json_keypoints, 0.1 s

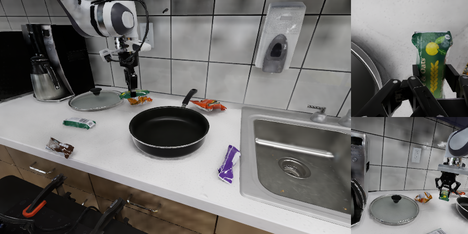R 598 73 107, -3 -1 -100, 70 71 -3, 42. Camera 9 -335 362, 83 30 -47, 34 -94 1
{"arm": {"points": [601.2, 73.5, 226.5, 575.7, 50.7, 107.3, 619.3, 94.7, 105.7]}}

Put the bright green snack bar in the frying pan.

{"arm": {"points": [576.4, 36.5, 228.6, 569.8, 27.6, 108.6, 582.7, 45.0, 108.5]}}
